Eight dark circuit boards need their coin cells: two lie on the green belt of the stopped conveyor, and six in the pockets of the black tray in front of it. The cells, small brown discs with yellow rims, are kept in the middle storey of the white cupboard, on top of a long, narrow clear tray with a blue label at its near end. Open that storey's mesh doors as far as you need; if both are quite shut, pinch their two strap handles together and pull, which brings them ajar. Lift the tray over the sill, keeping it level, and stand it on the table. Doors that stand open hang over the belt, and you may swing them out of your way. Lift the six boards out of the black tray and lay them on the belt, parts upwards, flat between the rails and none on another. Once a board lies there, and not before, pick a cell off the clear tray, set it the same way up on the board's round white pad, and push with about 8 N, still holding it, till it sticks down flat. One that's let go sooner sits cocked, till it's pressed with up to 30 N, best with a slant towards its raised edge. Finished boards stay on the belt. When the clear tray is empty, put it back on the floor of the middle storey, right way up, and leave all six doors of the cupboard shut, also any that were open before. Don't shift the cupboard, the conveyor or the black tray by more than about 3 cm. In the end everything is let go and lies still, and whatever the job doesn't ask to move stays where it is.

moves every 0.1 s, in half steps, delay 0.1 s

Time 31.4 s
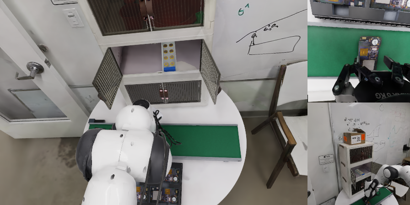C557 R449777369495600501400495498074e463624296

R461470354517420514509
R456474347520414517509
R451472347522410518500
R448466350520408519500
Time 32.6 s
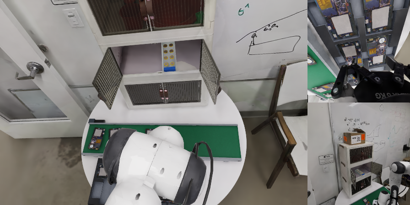C557 R434779310470596500479493402084e480619288

R466530472509478511500
R469528492507488510500
R472512503509494508500
R473498508509496508500
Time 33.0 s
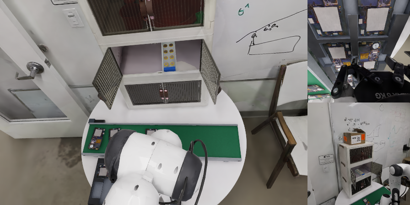C557 R433785304469595497491494401084e478625291

R476488505509498508500
R477484503506498508500
R479482502506500508500
R479482502506500508500
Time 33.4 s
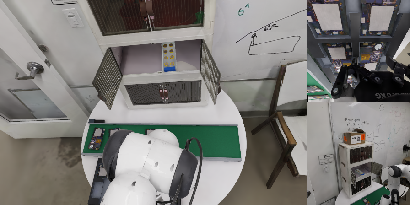C557 R432787304469595498492495400084e477627292

R480482500504500507500
R486486495
R491490494
R496492496
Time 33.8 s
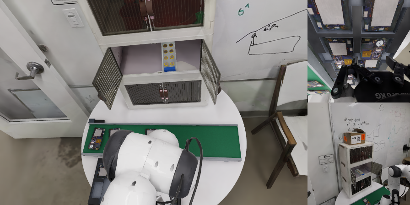C557 R430785305466594500494498400084e477627292

R500494497
R501494499
R503496500
R504496501
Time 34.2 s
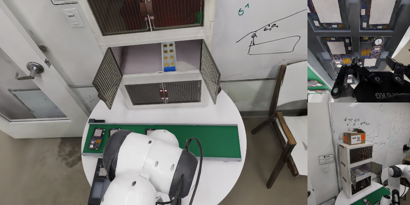C557 R429785304465594500493497400084e477627292

R504496501
R504496501
R504496501
R503496500
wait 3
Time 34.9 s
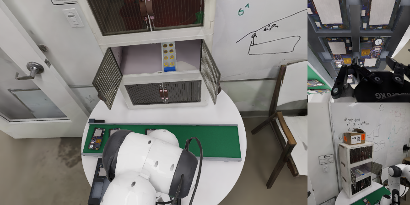C557 R430785305465594500492498400084e477626292

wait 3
R500510500
R500518500
R500528497
R499536499
